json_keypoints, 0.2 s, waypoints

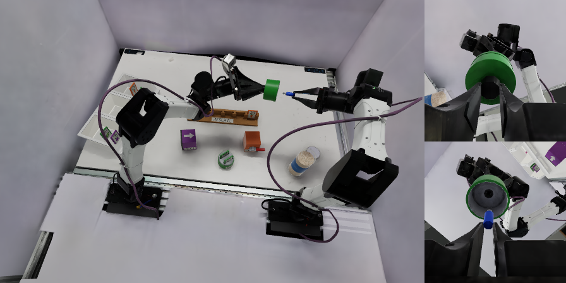R 308 -228 316, 43 81 -40, -72 4 -69, 11. L 342 -111 295, 26 -93 25, -24 19 95, 24. Camera -198 5 891, 47 3 -88, 11 -99 2
{"right": {"points": [256.0, -325.7, 363.3, 318.8, -229.1, 326.4, 296.5, -227.8, 304.9]}, "left": {"points": [310.8, 0.5, 265.7, 336.8, -107.4, 316.3, 347.2, -115.6, 274.4]}}

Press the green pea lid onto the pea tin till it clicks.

{"right": {"points": [257.0, -324.7, 366.4, 318.4, -229.6, 325.4, 304.3, -228.7, 311.2]}, "left": {"points": [310.0, -1.0, 268.2, 338.1, -110.8, 308.8, 343.1, -114.7, 289.8]}}
